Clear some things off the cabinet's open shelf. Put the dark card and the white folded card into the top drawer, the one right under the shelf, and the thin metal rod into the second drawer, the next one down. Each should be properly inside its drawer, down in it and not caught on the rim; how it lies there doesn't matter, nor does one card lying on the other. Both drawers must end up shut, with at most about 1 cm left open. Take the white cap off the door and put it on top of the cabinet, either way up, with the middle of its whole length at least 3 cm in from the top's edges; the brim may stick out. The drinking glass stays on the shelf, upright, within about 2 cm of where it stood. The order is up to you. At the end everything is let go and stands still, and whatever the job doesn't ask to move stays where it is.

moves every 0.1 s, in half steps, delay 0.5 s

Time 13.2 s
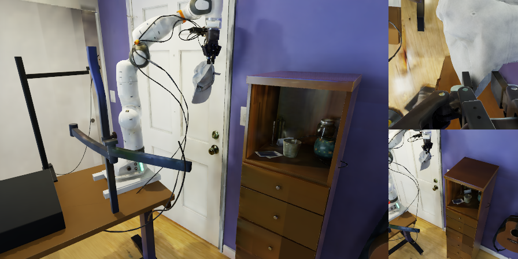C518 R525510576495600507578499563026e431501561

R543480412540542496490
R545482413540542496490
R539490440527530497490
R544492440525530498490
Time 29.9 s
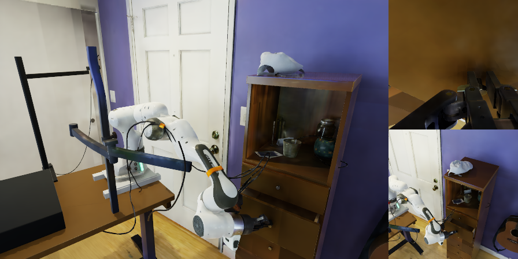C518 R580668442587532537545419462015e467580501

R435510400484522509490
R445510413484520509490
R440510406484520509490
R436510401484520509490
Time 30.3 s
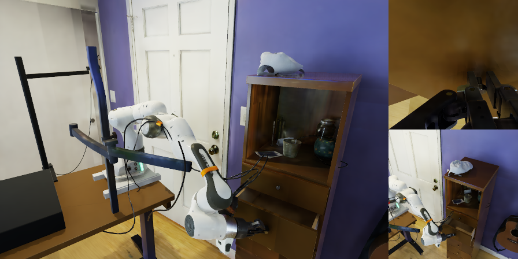C518 R573668433589535531545419462015e465577499

R446510415486518508490
R441510408486518508490
R440510406486518508490
R449510417486516508490
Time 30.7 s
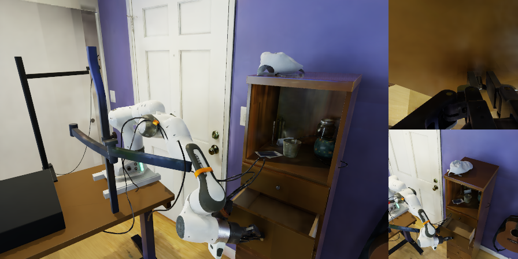C518 R566668425589537525545419462015e463576497

R454510424488512507490
R459510430490510507490
R470510445492508506521
R478510455493506505521
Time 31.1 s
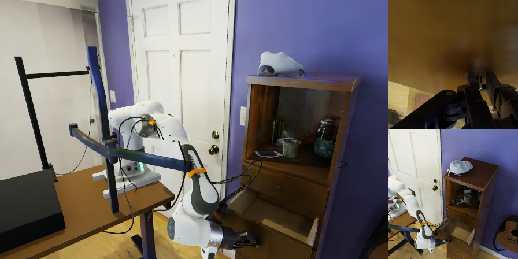C518 R559668416590540520544419462015e460576495

R485510465493506505521
R490508478495504504512
R494508487
R495508489
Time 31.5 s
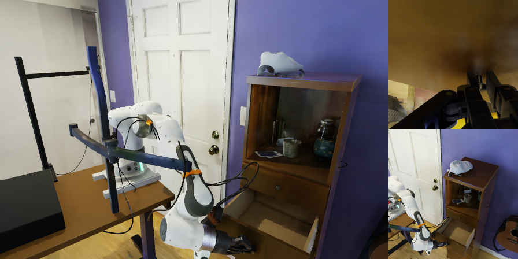C518 R554668409590541516544419462015e458577493

R497506493
R498506494
R497504499
hold
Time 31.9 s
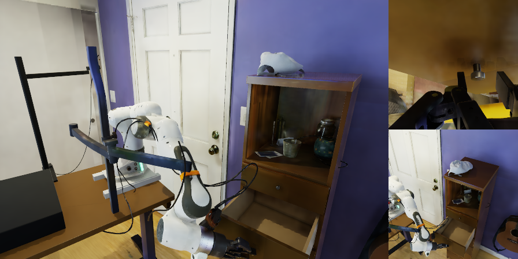C518 R553669406590542513544418463036e457578493

hold
hold
R468478496500498500508
R438456492500498500508
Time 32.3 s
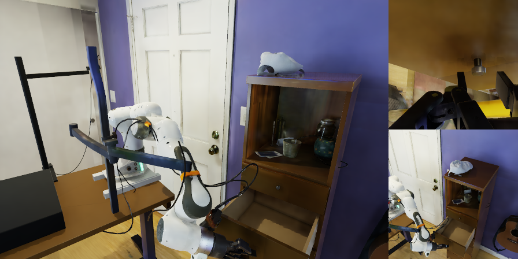C518 R553670405589543512544418463036e457578493

R441456495502498499506
R454458505
R475468517505498496500
R487480525503496497500
R493484529503496497500
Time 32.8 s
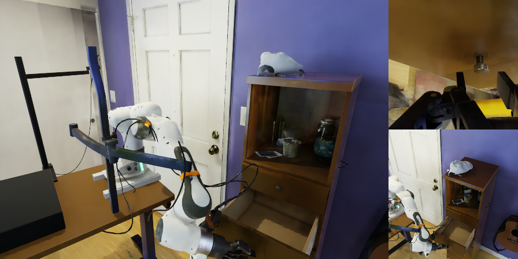C518 R550670403589545511546419464045e457578492

R493490525
R491498519
R488508514
R491512508
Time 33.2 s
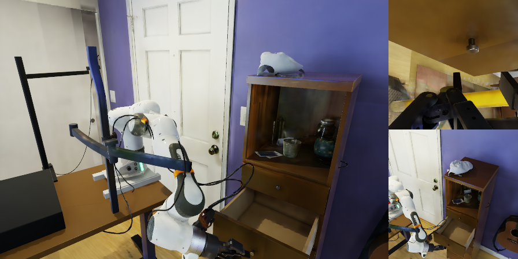C518 R546666401589545511545419464045e455574491

R494510502
R499506498
R502500495
R501498493
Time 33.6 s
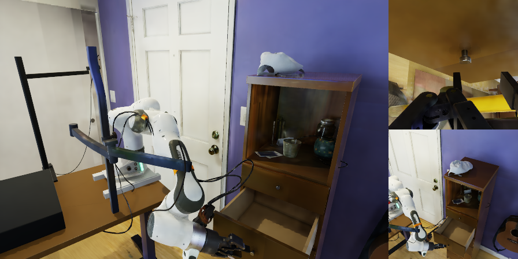C518 R545663403589544512545418464045e455571492

R501498493
R501498493
R501498493
R502498495
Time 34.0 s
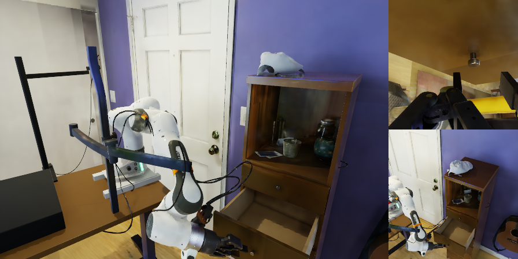C518 R545665405589544513546419464045e455570492

R502500495
R503500497
R503502497
R501504497
R501504497
R501504497
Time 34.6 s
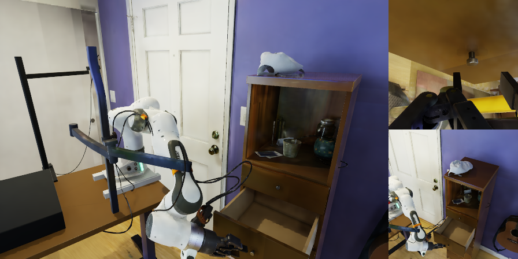C518 R544664404589544512545419463045e455570492

R502506499
R491462515510510498500
R482420529521520498500
R478380551532526497500
R479352568539528499500
R489346590543524503500
R497352610546518506500
R512370628550510509500
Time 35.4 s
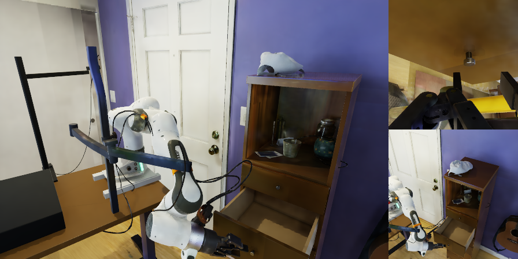C518 R545662404590543512544419461045e455566493

R521384635553502512500
R531398637554494514500
R537404636556490513500
R541408635556486513500
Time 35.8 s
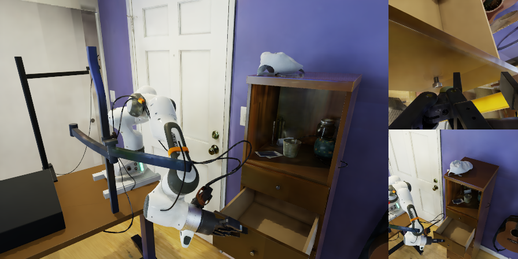C518 R545641410592539511537427443045e454549498

R544412631556484513500
R538424619549484512500
R534434605542484512500
R532442591538486512500
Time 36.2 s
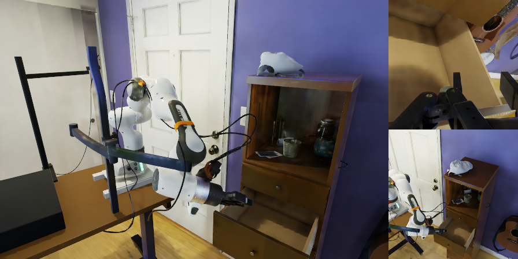C518 R552624427589539522542444429045e453536506

R521460563528490510500
R522462562526488510500
R527462567528486510500
R533456577529482511500
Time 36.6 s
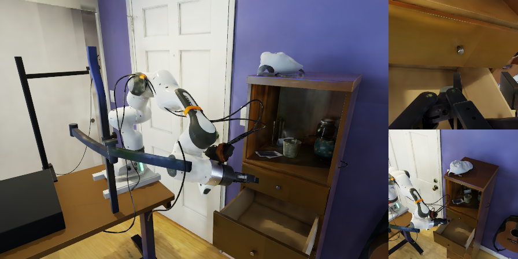C518 R561612445585536539552464422045e454531511

R528466560524486509500
R531470563523484512506
R536474567523482512506
R541472576525478513505
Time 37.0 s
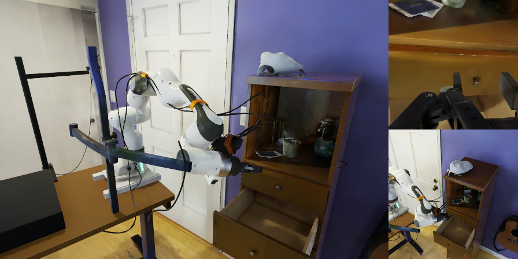C518 R565606454581533549558475422045e454530512

R533482557520484511500
R536484558521482513500
R537484565521478513500
R542480573523474514500
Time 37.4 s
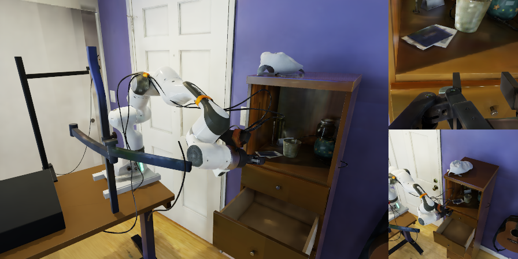C518 R570600464575530559564485425051e456531513

R535486557518480512500
R539490560516478513508
R539490566517476514508
R542488571519474514506
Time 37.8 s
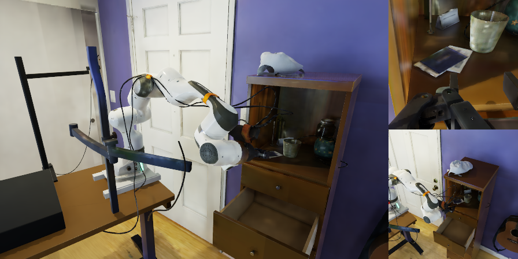C518 R576596474569526568571494430051e459533513

R537492560516478513500
R534494553514480512500
R529496546511480510500
R525496542509482511500
